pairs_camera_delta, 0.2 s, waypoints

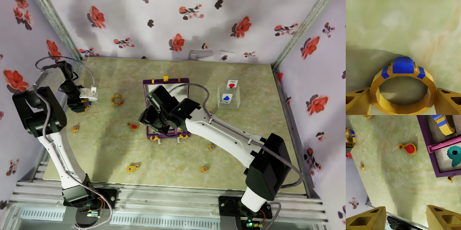R -99 35 690, -58 21 78, 74 52 42, 37. L -460 -53 896, -4 48 88, 24 86 -45, 60. Camera 784, 1 -47 -88

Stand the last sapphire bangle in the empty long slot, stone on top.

R: position x=-7 y=-8 z=+4 rotation rx=+1.9 ry=+0.9 rz=+0.8 grip=+1 | L: position x=+2 y=+3 z=+1 rotation rx=-0.6 ry=+0.4 rz=-0.3 grip=-6
